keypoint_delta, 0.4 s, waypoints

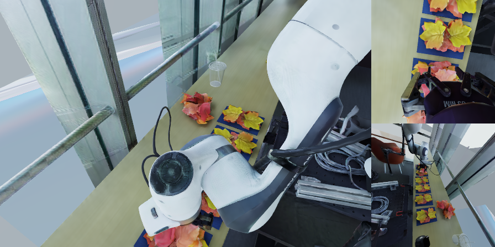R 5 619 269, 9 97 21, 94 -1 -33, 78. Camera 682, 0 68 73, 100 0 0

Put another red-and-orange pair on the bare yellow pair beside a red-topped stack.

R503449527489500502511500492
